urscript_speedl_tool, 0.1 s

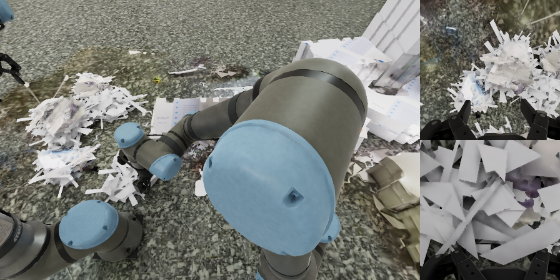R -218 738 312, 0 100 0, 50 0 87, 88. L -685 464 522, 0 100 0, 32 0 95, 88. Camera 744, 0 82 57, 100 0 0

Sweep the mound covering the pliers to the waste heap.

speedl(in_tool([0.052, -0.022, 0.001, 0.00, 0.04, 0.20]), a=5) # right
rq_move(0) # right
speedl(in_tool([0.000, 0.000, 0.000, 0.00, 0.00, 0.00]), a=5) # left
rq_move(0) # left
